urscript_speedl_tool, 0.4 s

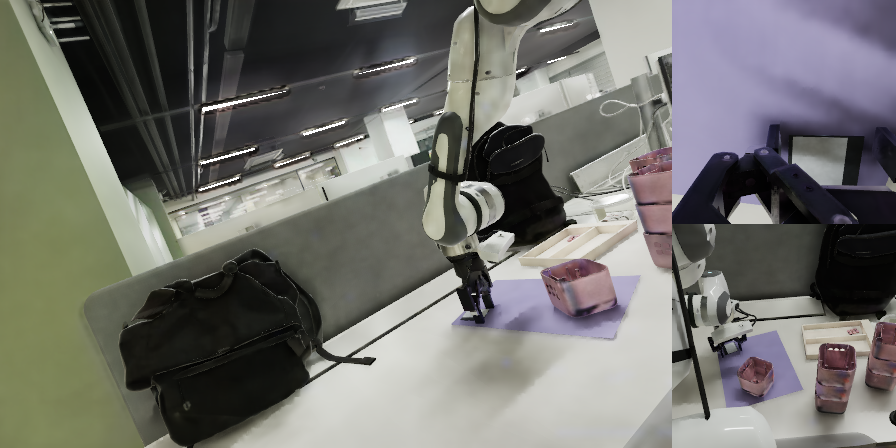R 239 392 791, 1 100 -1, -68 0 -73, 66. Camera 399, -3 7 100, 93 36 0

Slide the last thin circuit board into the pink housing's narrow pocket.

speedl(in_tool([0.009, 0.003, 0.000, 0.00, -0.01, 0.00]), a=5)
rq_move(92)
